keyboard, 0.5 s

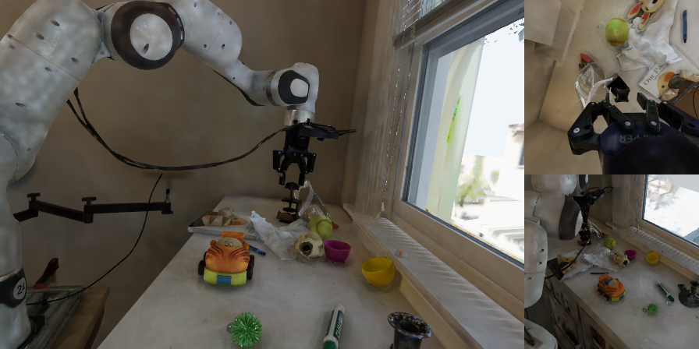R 103 145 893, -2 100 -1, -90 -2 -44, 66. Camera 266, 1 14 99, 100 -8 0

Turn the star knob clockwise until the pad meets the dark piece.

> f3 x8
